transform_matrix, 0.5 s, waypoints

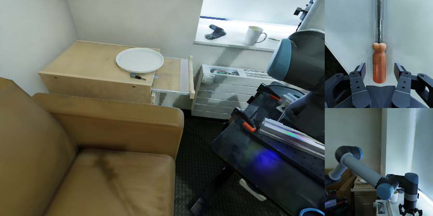R 257 -750 86, 0 0 -100, 16 -99 0, 52. Camera 121 629 469, 47 -51 -72, -69 -72 6
matrix: 0.986 0.164 -0.001 0.257 0.164 -0.986 -0.003 -0.750 -0.002 0.003 -1.000 0.086; gripper: 0.052

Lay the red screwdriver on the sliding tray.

matrix: 0.986 0.166 -0.002 0.258 0.166 -0.986 0.000 -0.748 -0.002 0.000 -1.000 0.056
